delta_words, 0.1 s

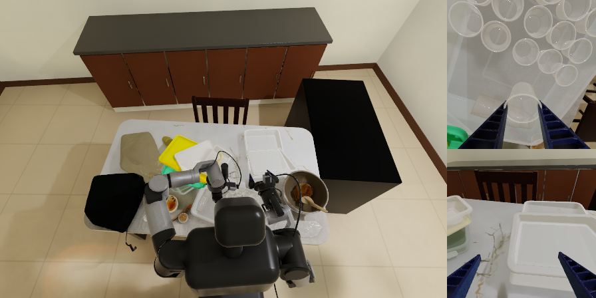R 205 1157 542, -23 25 94, 97 2 23, 103. L -37 1220 408, 7 99 -12, 13 -13 -98, 41. Camera 1330, 0 85 52, 100 0 0

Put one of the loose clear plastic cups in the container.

L right 16 up 3 away 27 tipaway 3 cw 9 tipleft 1 close 1
